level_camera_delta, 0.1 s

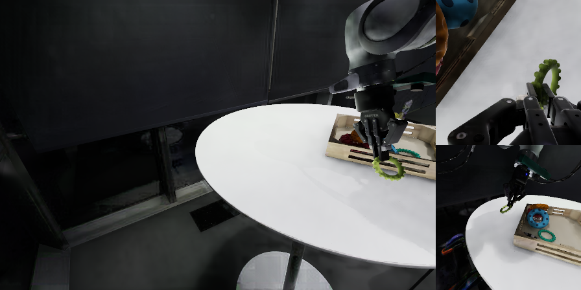R 393 282 445, 18 91 -37, 9 -39 -92, 13. Camera 360, -2 47 88, 100 4 0

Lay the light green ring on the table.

R493521487486493505487
